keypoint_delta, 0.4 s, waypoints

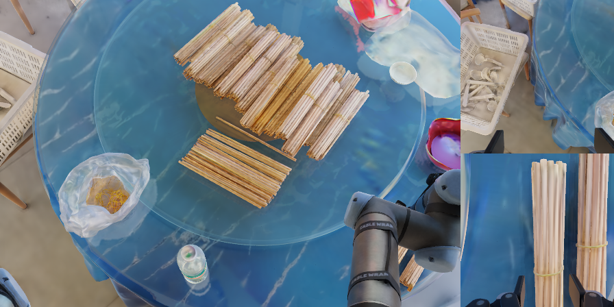R 453 1177 330, 4 100 0, 79 -3 -61, 48. L -625 818 437, 7 87 49, 98 3 -18, 88. Camera 1223, 0 91 42, 100 0 0

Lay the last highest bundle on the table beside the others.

R396436653509503496517494492 L500500500504500499496500501
